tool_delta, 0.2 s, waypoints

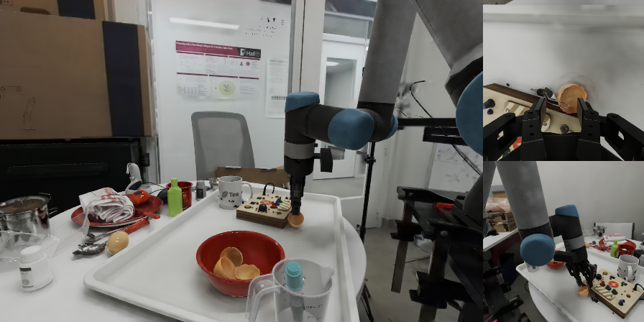R 156 237 621, 6 97 24, -26 25 -93, 40. Camera 307, 0 18 98, 100 -1 0

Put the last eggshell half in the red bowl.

R501499513500501501477
